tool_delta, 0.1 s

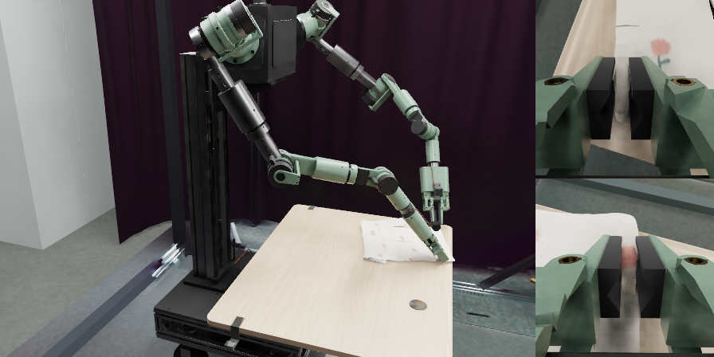R 543 731 1305, 63 77 -4, -7 0 -100, 8. L 606 723 1544, -3 83 -56, -100 1 6, 8. Base. Camera 756, 0 34 94, 100 0 0

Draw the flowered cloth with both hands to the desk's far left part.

R500500500500500500516 L503502500500500499517 B500500500
